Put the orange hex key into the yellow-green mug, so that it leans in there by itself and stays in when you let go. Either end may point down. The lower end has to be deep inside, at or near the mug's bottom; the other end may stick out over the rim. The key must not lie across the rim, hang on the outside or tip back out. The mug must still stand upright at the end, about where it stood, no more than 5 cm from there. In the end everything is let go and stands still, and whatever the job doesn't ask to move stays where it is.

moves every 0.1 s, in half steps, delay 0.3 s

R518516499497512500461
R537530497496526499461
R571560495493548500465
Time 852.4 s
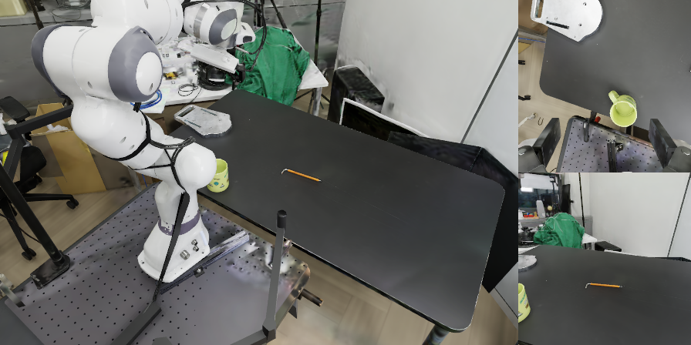C544 R470654514485597521592521468088e434572390

R596584491491564498476
R609602486487574498486
R612610486485578497500
R611614487485578497500
R611616490485578497500
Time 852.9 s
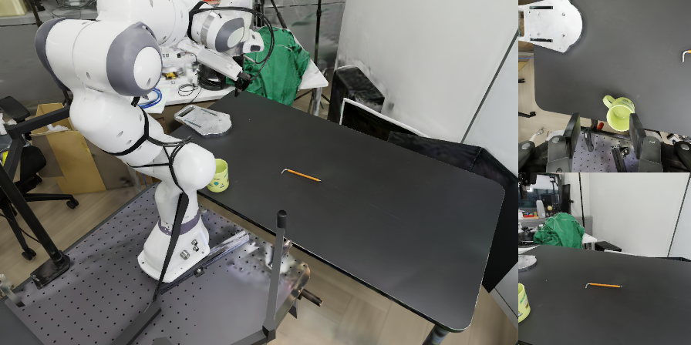C544 R479661513488597521582521447051e434571395

R611620490485580497500
R611624490485580497500
R610630492486580499500
R609634493486578499500
R611640497486578499500
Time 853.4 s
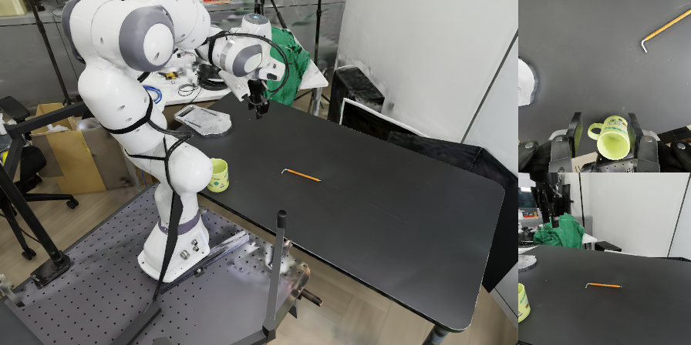C544 R500682511499599516546515413049e439567412

R612646503487578501500
R607654506487576501500
R601662507489574502500
R588658508490564500500
R577652507491556498500
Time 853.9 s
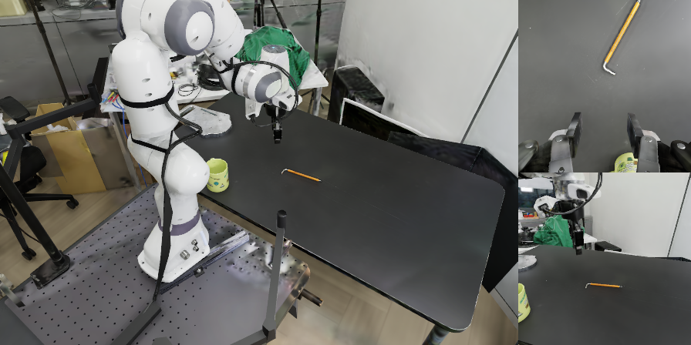C544 R520706507506600506498506400049e457570432

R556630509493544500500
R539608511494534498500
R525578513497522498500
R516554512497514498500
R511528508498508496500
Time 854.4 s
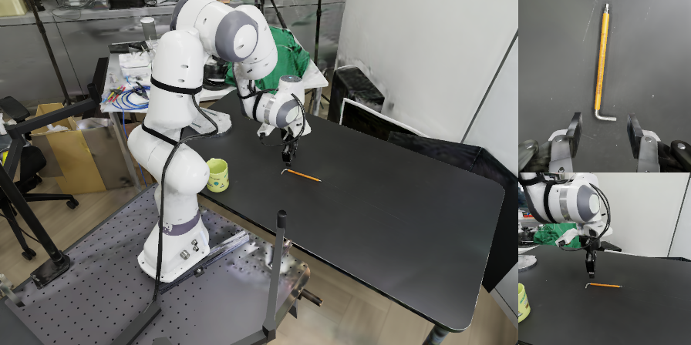C544 R533734506505600499462501407049e477581450

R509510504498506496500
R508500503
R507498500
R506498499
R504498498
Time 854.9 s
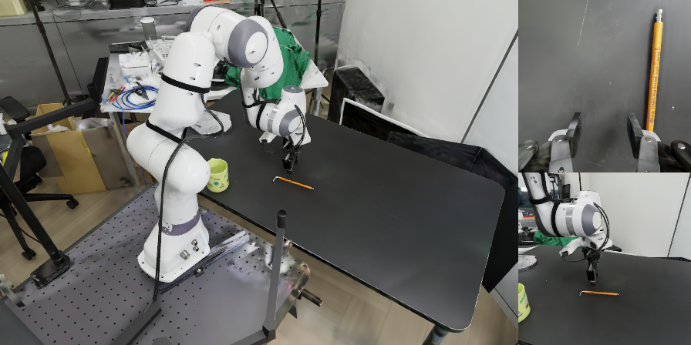C544 R534743507505600497455500410049e482588457

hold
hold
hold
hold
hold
